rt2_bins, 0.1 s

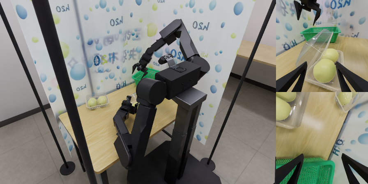R 454 -84 194, 21 41 -89, 82 41 39, 85. L 272 106 113, 43 -90 -9, -90 -42 -7, 65. Camera -484 703 864, 63 -53 -56, -65 -76 0

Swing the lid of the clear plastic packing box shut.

0 128 128 128 128 128 128 41 124 128 124 132 127 128 86
